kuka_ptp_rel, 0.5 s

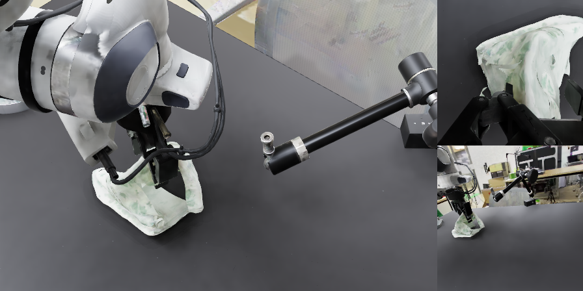R joints 8 27 11 -125 -8 153 40, 532 190 74, 2 1 -100, 27 96 1, 59. Camera 215 -268 772, 45 46 -77, 71 -70 0

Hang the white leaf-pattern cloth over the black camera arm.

PTP_REL {A1 -0.44, A2 -2.71, A3 0.60, A4 -0.51, A5 0.77, A6 -2.00, A7 -0.46}
GRIP(16.9)
